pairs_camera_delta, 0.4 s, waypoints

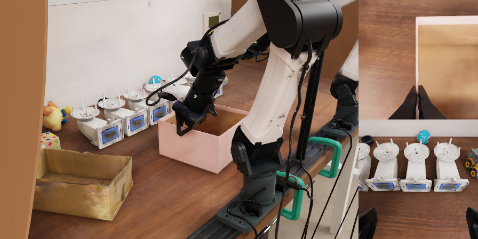R 164 -200 1194, -63 28 72, 66 -31 69, 93. L 5 30 919, -38 71 60, 57 -33 75, 2. Camera 480, -1 -92 -40

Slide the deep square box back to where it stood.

R: position x=+0 y=+0 z=+0 rotation rx=+0.0 ry=+0.0 rz=+0.1 grip=+1 | L: position x=-19 y=-7 z=+9 rotation rx=+0.0 ry=-0.3 rz=-0.2 grip=-2
